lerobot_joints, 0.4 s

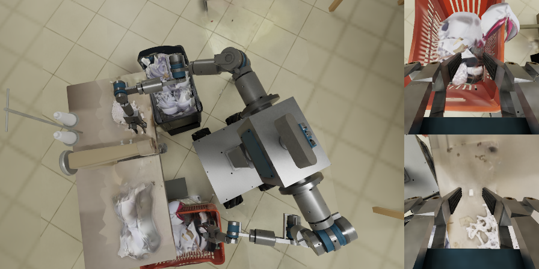R joints 148 -58 -113 -42 54 92 -76, 559 -423 31, 12 28 -95, 93 -38 0, 46. L joints -84 -79 121 -96 3 58 -19, 483 312 -104, 46 -12 -88, -28 -96 -1, 46. Torso joints 23. Base. Camera 306 -39 1394, -7 -14 -99, -90 43 0
{"right_j1.pos": 147.9, "right_j2.pos": -58.4, "right_j3.pos": -113.4, "right_j4.pos": -42.4, "right_j5.pos": 53.5, "right_j6.pos": 92.3, "right_j7.pos": -75.9, "right_grip.pos": 49, "left_j1.pos": -83.6, "left_j2.pos": -79.1, "left_j3.pos": 121.1, "left_j4.pos": -96.1, "left_j5.pos": 3.3, "left_j6.pos": 58.0, "left_j7.pos": -18.5, "left_grip.pos": 50, "t1.pos": 23.3, "forward.pos": 0.0, "left.pos": 0.0, "turn_left.pos": 0.0}

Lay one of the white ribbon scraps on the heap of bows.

{"right_j1.pos": 147.7, "right_j2.pos": -58.8, "right_j3.pos": -113.8, "right_j4.pos": -42.1, "right_j5.pos": 53.5, "right_j6.pos": 91.7, "right_j7.pos": -78.0, "right_grip.pos": 51, "left_j1.pos": -83.6, "left_j2.pos": -79.1, "left_j3.pos": 121.1, "left_j4.pos": -96.1, "left_j5.pos": 3.3, "left_j6.pos": 58.0, "left_j7.pos": -18.5, "left_grip.pos": 52, "t1.pos": 23.3, "forward.pos": 0.0, "left.pos": 0.0, "turn_left.pos": 0.0}
